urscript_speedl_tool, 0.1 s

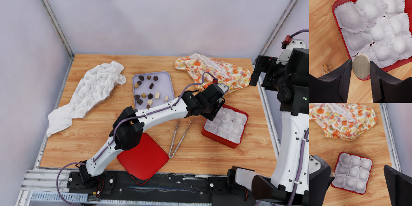R 385 577 450, 17 51 84, 98 0 -20, 86. L 256 845 452, 60 70 38, 68 -19 -71, 26. Camera 976, -1 86 52, 100 1 0

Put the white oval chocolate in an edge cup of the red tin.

speedl(in_tool([0.000, 0.000, 0.000, 0.00, 0.00, 0.00]), a=5) # right
rq_move(0) # right
speedl(in_tool([-0.001, 0.122, 0.036, -0.02, 0.08, -0.10]), a=5) # left
rq_move(210) # left
